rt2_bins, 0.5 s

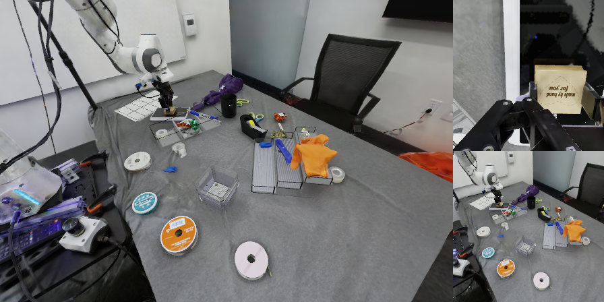R 557 263 43, -1 0 -100, 64 77 -1, 51. Camera 308 -656 537, 40 62 -68, 81 -58 -6

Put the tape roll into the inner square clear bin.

0 126 125 135 130 129 125 63
